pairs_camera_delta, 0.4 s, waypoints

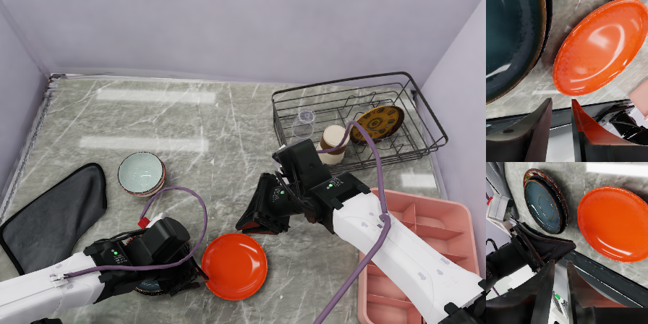R 4 123 701, -65 22 73, 73 46 51, 16. L -96 247 741, 40 25 88, 77 -61 -18, 24. Camera 827, 2 -49 -87

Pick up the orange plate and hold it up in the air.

R: grip=-1 | L: position x=+13 y=+16 z=+30 rotation rx=+1.0 ry=-0.1 rz=-0.7
